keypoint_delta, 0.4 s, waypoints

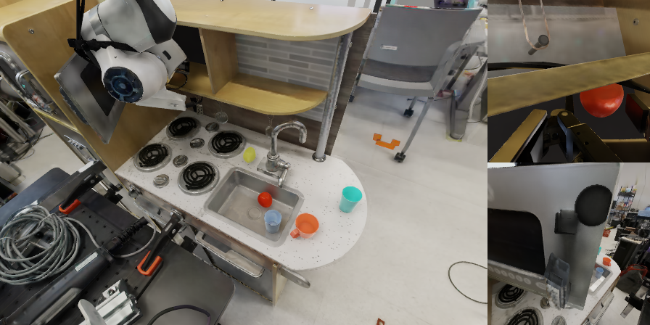R -249 333 716, -3 33 94, -98 -20 4, 57. Camera 602, -7 76 65, 100 9 0

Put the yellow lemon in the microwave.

R512460400505528484503536488
